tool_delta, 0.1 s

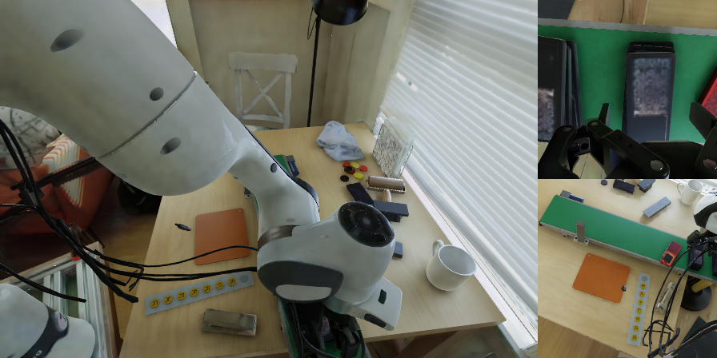R 110 599 197, 0 100 -1, -27 1 96, 89. Camera 679, -1 68 74, 100 2 0

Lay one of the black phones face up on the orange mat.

R497500500499499500500
